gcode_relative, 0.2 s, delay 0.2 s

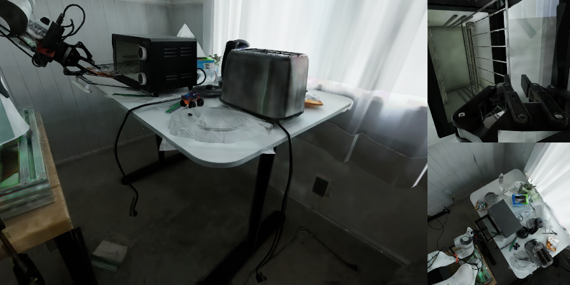R 297 298 86, 81 -3 -58, -58 3 -81, 23. Camera 114 -646 243, 57 67 -48, 77 -63 3

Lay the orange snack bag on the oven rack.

G91 G1 X-14.1 Y12.6 Z22.6 A-0.7 B0.3 C2.9 S42.9
